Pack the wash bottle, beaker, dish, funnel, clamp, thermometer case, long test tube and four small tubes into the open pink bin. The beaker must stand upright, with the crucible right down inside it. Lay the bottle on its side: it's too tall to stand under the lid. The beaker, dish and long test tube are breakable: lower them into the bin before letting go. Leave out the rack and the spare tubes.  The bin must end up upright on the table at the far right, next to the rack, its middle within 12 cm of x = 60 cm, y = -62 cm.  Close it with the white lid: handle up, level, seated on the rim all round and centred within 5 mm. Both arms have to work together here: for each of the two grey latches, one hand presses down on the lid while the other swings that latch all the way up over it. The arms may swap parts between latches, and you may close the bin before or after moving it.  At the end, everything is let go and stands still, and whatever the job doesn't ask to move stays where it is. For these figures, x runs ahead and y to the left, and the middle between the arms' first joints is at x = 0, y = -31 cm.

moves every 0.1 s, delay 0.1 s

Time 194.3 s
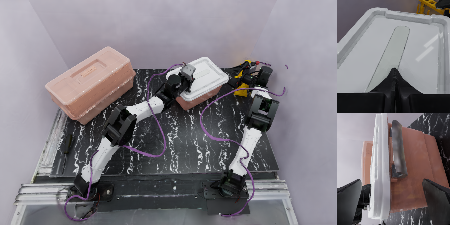C557 R585693442429511570523597509091 L536686425565504576576498435000

R481490517 L494551494486500511500
R484487516 L494551494486500511500
R489480513 L494551494486500511500
R493477510502501500500 L495551494486500511500
R496476506 L495551494486500511500
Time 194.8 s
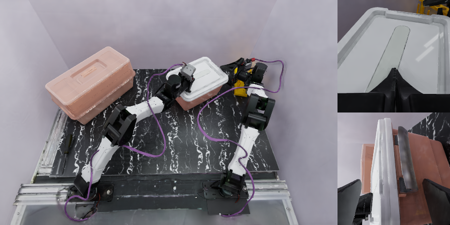C557 R580691445430512571525597508091 L536686425565504576576498435000

R497474505503500500500 L494551494486500511500
R500474504 L494551494486500511500
R504474505503500499500 L494551494486500511500
R506476504 L495551494486500511500
R508479504 L495551494486500511500
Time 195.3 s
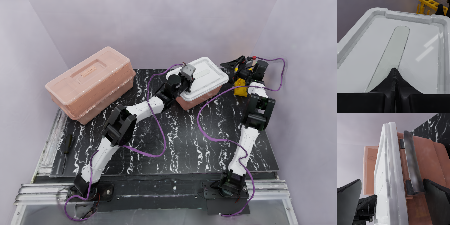C557 R580688447431513572524597506092 L536686425565503576576498435000

R506478503503499500500 L494551494486500511500
R504477502504498500500 L495551494486500511500
R503478501503498500500 L495551494486500511500
R502480501503497500500 L495551494486500511500
R501481500502497500500 L494551494486500511500
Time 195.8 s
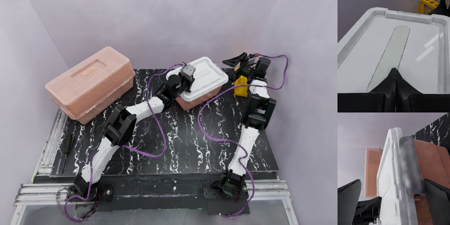C557 R582684448432513573525597506092 L536686425565503576576498435000

R501482500503497500500 L495551494486500511500
R497488499502497501500 L495551494486500511500
R494493499502496501500 L494551494486500511500
R492495499501496501500 L495551494486500511500
R491496499501496501500 L495551494486500511500
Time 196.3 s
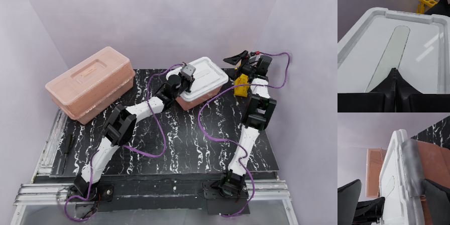C557 R582682448432513572525597506092 L536686425565503576576498435000

R492495499501496501500 L494551494486500511500
R492495499501496501500 L495551494486500511500
R492496499501496501500 L495551494486500511500
R492496499501496501500 L495551494486500511500
R492496499501496501500 L494551494486500511500
R493495499501496501500 L495551494486500511500
R493496499501497501500 L495551494486500511500
R493496499501497501500 L495551494486500511500
R494497499 L494551494486500511500
R494497499 L495551494486500511500
R495497499 L494551494486500511500
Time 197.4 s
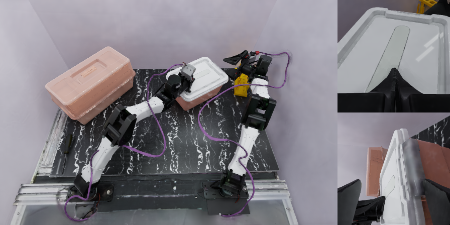C557 R582681448431512572525597507092 L536686425565503576576498435000

R495497499 L494551494486500511500
R495497499 L494551494486500511500
R495497499 L495551494486500511500
R496497499 L495551494486500511500
R496497499 L495551494486500511500
R496497499 L495551494486500511500
R496498499 L495551494486500511500
R496498499 L495551494486500511500
R497498499 L495551494486500511500
R501499501 L495551494486500511500
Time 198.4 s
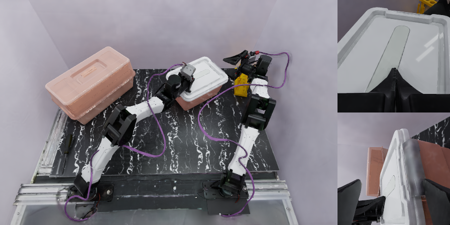C557 R582681448431512571525597508092 L536686425565504576576498435000

R504499503 L495551494486500511500
R508496502 L495551494486501511500
R512493501 L495551494486501510500
R517486496 L497537495493501505500
R522478492 L498525497499500500500
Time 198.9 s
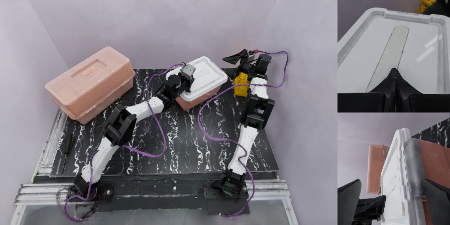C557 R581681449428511569523597509092 L536686425564503577577498436000

R523470485500503499500 L499513498
R526465480500504499500 L501502501496500502500
R528461476500505498500 L502495500494501504500
R528451472501506498500 L502487500494501504500
R525455477503506496500 L498471496499501499500
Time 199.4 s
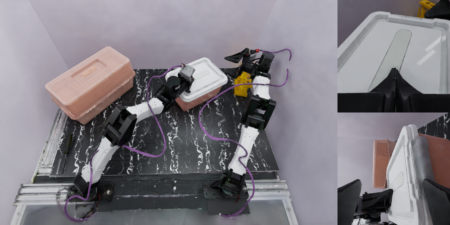C557 R581676446425511565520598506092 L536686425564501577577499436000

R527470486503509496500 L495455493504501495500
R529490495501510496500 L495454492505501494500
R531504500499512497500 L490442488507501492500
R532506501498513497500 L488429485509501490500
R532506502498513497500 L489431486509501490500
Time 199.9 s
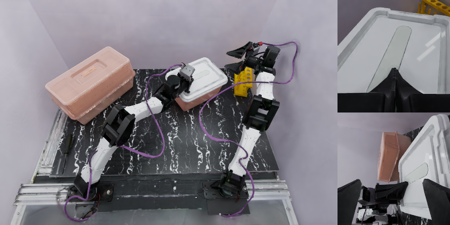C557 R579665441422509562519598511092 L534685423564504577577499436000

R530501502500512496500 L489420485511501488500
R522495503501510496500 L492430489510501489540
R509494503502507496500 L486441483506501493540
R499495503501503497500 L483449479502501497540
R495498503 L480453476500501499540
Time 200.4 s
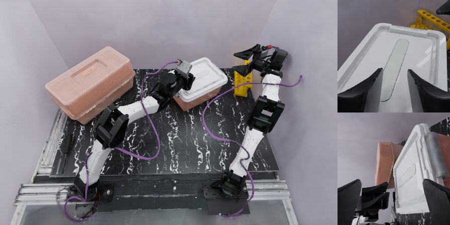C557 R589666440430511570523597507092 L531674419564498577577499436040

R495502503 L482451477500501499540
R495502503 L487457483500501498535
R495500503 L489467485499501499514
R497500502 L491477487498501500507
R500502502 L490481486
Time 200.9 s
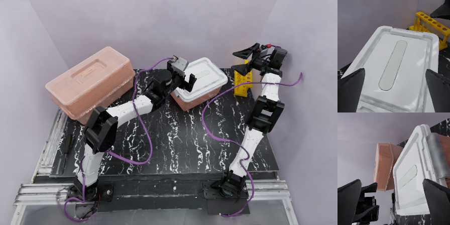C557 R588665441430512570524597507092 L526666414564500577577499436091

R502505501 L491477487498501500500
R502506501 L491471487
R502507501 L491467487500501498500
R502508501 L491468486500501498500
R502507501 L492470488
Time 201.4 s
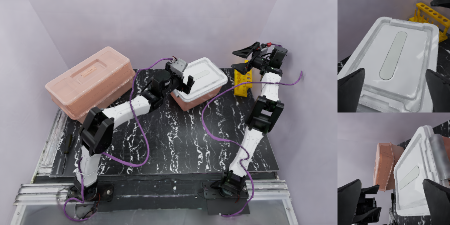C557 R587664441430512570525596509092 L523667411564506576577499436091

R502507501 L495473490
R501505500 L496475493
L497477494
L497477494
R501498499 L498476494501501497500
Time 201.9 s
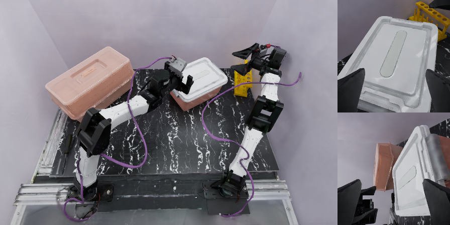C557 R588666441430512570524597507092 L522666410564507576577499436091

R501499499 L498476494501500497500
R501498499 L498480496502500497500
L500486498
L501493501
L502498502
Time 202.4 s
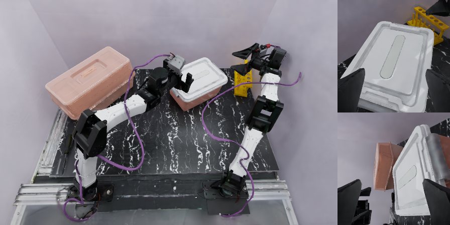C557 R588666441429512570524597507092 L521660408565505576576498435091

L502498502
L502498502
L502499502
L501501502
L501504502
L501504501
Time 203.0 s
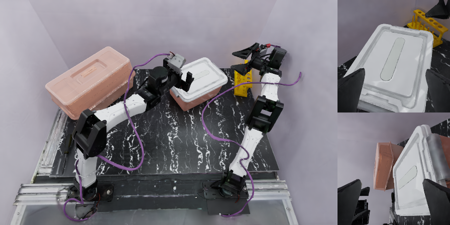C557 R588665441429512570524597508092 L521659408565504576576498435091

L501504501
L501504501
L501504501
L501504501
L501504501
L501504501
L501504501
L501502501
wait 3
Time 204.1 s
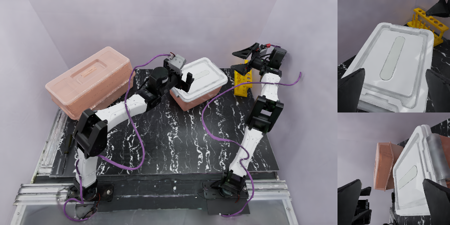C557 R588665441429512570524597508092 L522660408565505576576498435091

hold
hold
hold
hold
hold
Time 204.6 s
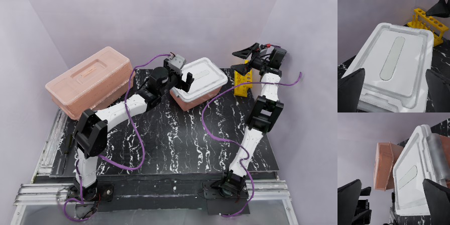C557 R588665441429512570524597508092 L522660408565504576576498435091

hold
hold
hold
hold
hold
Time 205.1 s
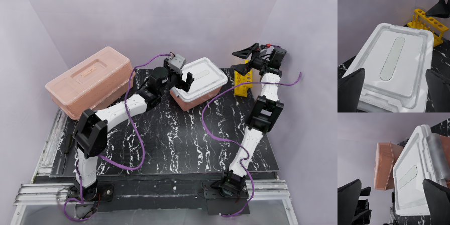C557 R588665441429512570524597508092 L522660408565504576576498435091

done
